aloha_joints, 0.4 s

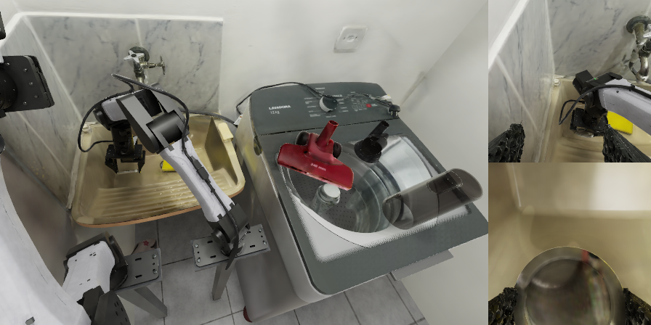R joints 33 144 110 -60 -10 35, 362 130 137, -15 11 -98, -6 -99 -11, 71. L joints 19 47 84 -66 13 7, 209 181 581, 88 8 -47, 9 -100 0, 54. Camera -185 -32 820, 57 -29 -77, -29 -95 14
[0.337, 0.816, 1.466, -1.151, 0.224, 0.118, 0.58, 0.581, 2.515, 1.919, -1.042, -0.182, 0.617, 0.75]

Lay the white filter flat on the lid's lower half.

[0.337, 0.816, 1.466, -1.151, 0.224, 0.118, 0.59, 0.582, 2.524, 1.929, -1.044, -0.179, 0.619, 0.70]
